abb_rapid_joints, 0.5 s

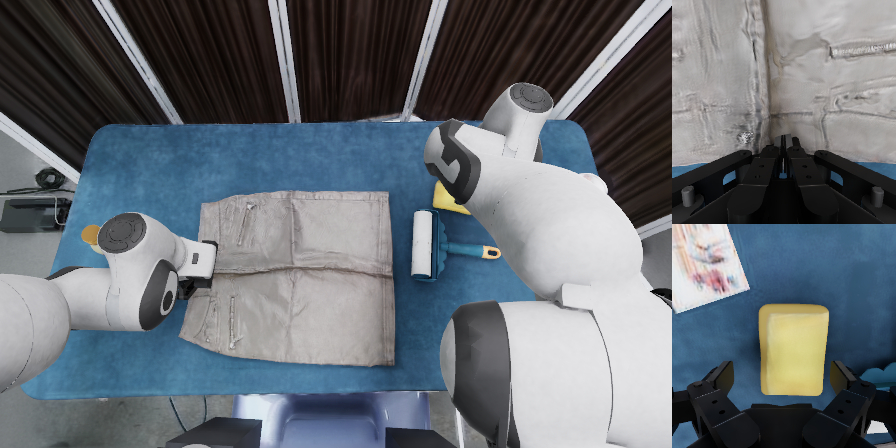R joints 12 38 -19 -101 18 137 38, 664 -308 66, 2 1 -100, -99 16 -2, 85. L joints 19 13 -10 -152 9 165 46, 412 304 25, 0 0 -100, -100 0 0, 1. Camera 256 -17 861, 34 1 -94, 5 -100 1
T_ROB_R: MoveAbsJ [12.5,38.0,-19.4,-100.6,18.2,136.7,37.6], vmax, fine, tool0;
T_ROB_R: g_MoveTo 84.9;
T_ROB_L: MoveAbsJ [19.1,12.6,-9.7,-152.5,8.5,164.6,46.3], vmax, fine, tool0;
T_ROB_L: g_MoveTo 1.3;

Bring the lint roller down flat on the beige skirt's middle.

T_ROB_R: MoveAbsJ [17.1,17.5,-22.5,-127.4,11.3,142.9,36.7], vmax, fine, tool0;
T_ROB_R: g_MoveTo 58.0;
T_ROB_L: MoveAbsJ [18.4,13.8,-8.9,-152.5,9.1,165.7,44.6], vmax, fine, tool0;
T_ROB_L: g_MoveTo 0.0;
